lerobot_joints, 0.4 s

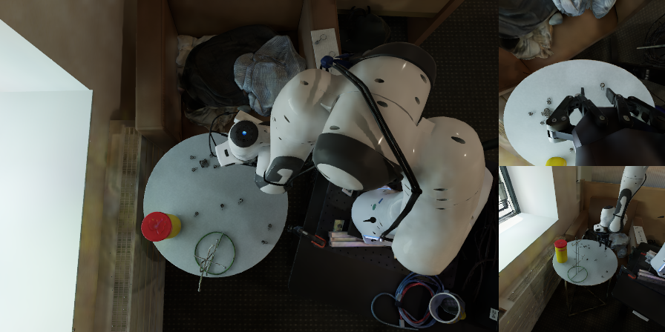R joints -18 35 4 -141 -24 175 -71, 430 -69 -56, -2 0 -100, -98 20 2, 56. Camera 370 111 1011, 4 -15 -99, -96 -29 0
{"j1.pos": -17.7, "j2.pos": 35.4, "j3.pos": 4.0, "j4.pos": -140.7, "j5.pos": -23.6, "j6.pos": 174.7, "j7.pos": -70.7, "grip.pos": 64}

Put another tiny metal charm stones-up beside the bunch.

{"j1.pos": -16.0, "j2.pos": 35.2, "j3.pos": 0.4, "j4.pos": -144.8, "j5.pos": -27.7, "j6.pos": 179.7, "j7.pos": -73.4, "grip.pos": 64}
